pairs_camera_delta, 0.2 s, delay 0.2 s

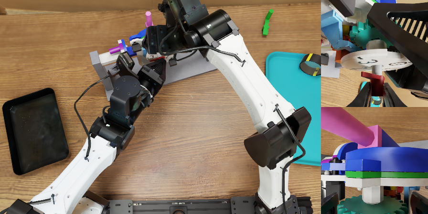R -11 -174 741, -52 -5 85, 85 -12 51, 73. L 0 -115 720, 44 -74 51, 35 -38 -85, 13. Camera 908, -2 -33 -94

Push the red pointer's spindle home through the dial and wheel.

R: grip=+1 | L: position x=-1 y=-3 z=-1 rotation rx=-2.5 ry=-1.0 rz=-0.7 grip=-13
